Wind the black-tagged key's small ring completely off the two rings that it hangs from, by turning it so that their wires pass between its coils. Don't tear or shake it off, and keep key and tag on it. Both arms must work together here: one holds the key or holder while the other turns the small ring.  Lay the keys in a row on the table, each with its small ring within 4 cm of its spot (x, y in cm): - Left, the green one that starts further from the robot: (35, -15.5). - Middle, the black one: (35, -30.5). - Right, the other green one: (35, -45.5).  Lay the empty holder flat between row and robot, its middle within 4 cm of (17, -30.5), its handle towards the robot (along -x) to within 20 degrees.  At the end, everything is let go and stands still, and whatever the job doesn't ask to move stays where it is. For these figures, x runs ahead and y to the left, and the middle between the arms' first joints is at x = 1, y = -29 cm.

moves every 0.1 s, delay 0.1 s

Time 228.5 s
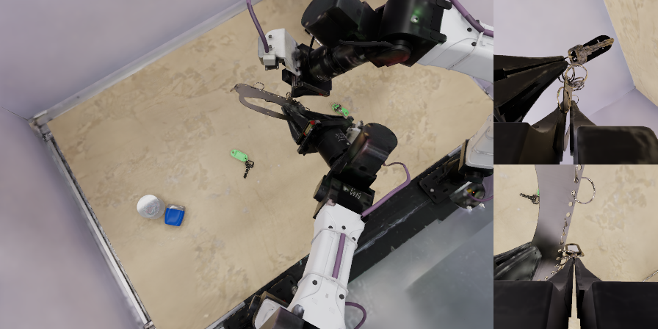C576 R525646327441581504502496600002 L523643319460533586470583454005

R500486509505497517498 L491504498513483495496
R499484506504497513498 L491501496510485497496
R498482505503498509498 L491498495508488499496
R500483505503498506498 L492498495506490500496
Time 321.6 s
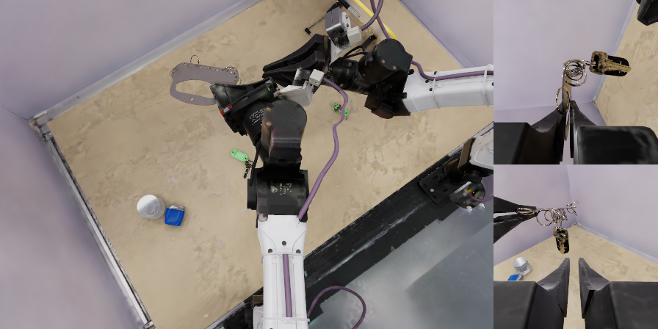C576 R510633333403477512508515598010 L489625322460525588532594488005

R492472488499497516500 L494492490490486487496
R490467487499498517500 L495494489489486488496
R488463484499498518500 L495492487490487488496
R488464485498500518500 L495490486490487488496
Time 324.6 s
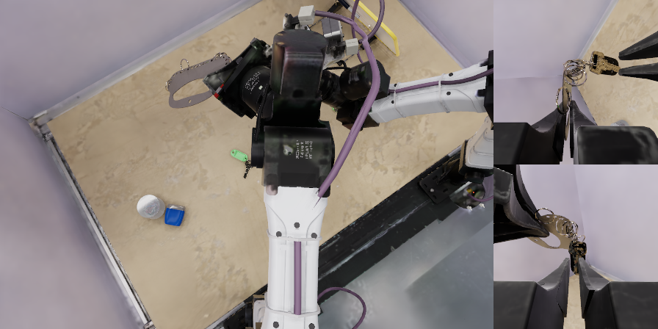C576 R500620326414450511503517598010 L487614319450547573558580488005

R495505499505505490500 L501523499499501490496
R497501500505505491500 L501520499499501490496
R500496500505505493500 L501516498500501491496
R501493500505504494500 L501515498500501491496
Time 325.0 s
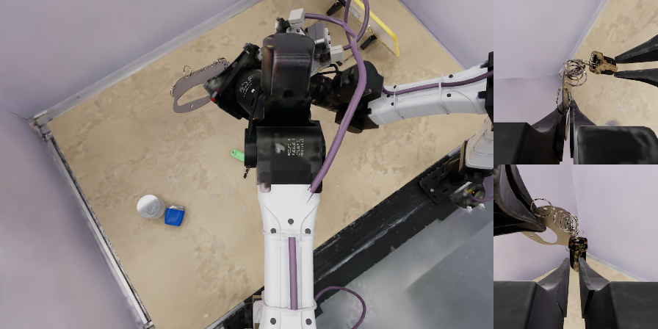C576 R497626326410459513507515599010 L486618319454551573564576488005

R502491499505504495500 L501517497499501492496
R502489499505504496500 L501516497499501492496
R504487499505503497500 L501513497499501494496
R505485499504502499500 L501509497500501495496
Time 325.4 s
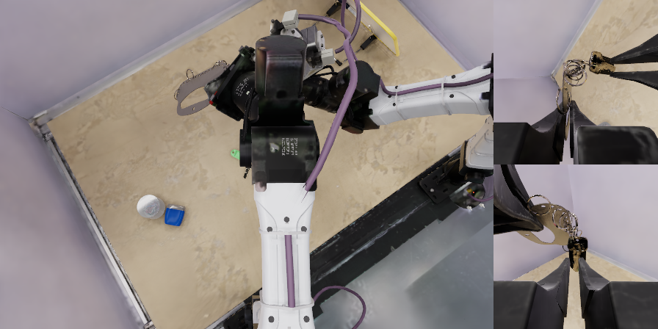C576 R496628326408465515511513599010 L486621319456553573568573488005

R506483499504502500500 L501507496499501496496
R506481499504501502500 L500507496499501497496
R506481499504501502500 L500506496
R506481498503501503500 L500506496
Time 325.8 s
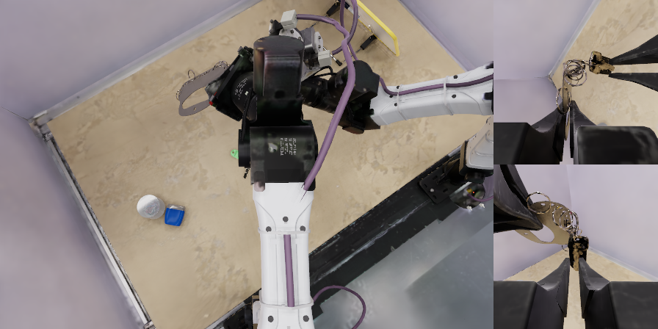C576 R496628326407467515512511599010 L487622319458554573570571488005

R504487498 L500505496
R501496499 L500502496
R499504500 L500498497
R498506501 L500497497
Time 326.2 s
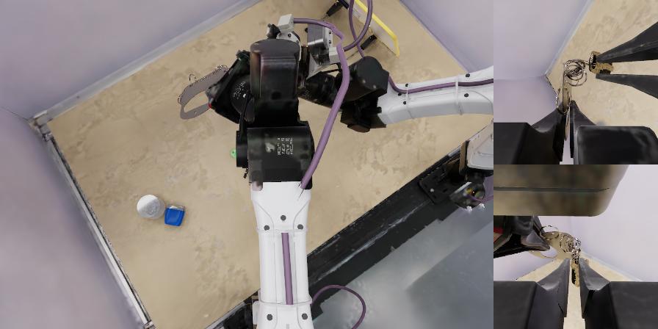C576 R498623326408463515513509599010 L487624319459556572571569487005

R498506501 L500497498
R498506501
R499506501
R499506501
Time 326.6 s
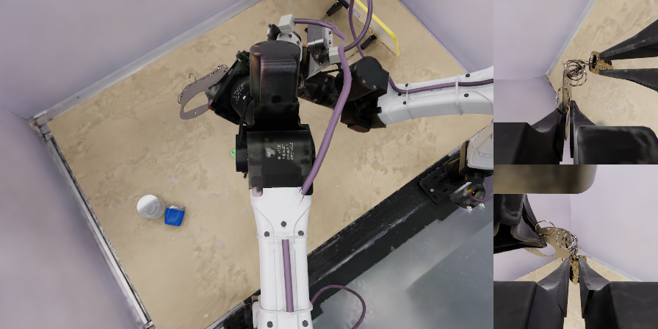C576 R498623326408463515513509599010 L487623318459555573571569487005

R499505500
R499505500
R499505501
R499505500
R499505500
R499505500
R497505501
R495505501
R493504501
R493501501
R493496501
R495495500
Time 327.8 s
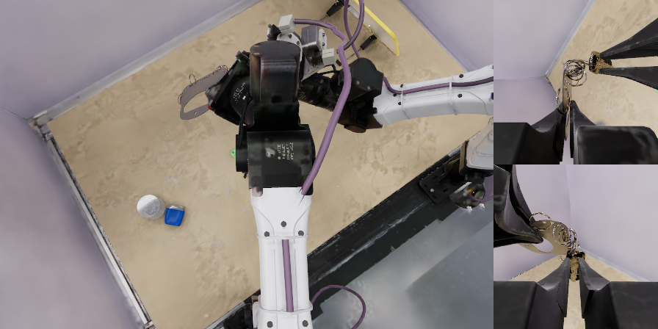C576 R496625326408465515513509599010 L487623318459555573571569487005

R496496500
R498496499
R498496499
R499496499
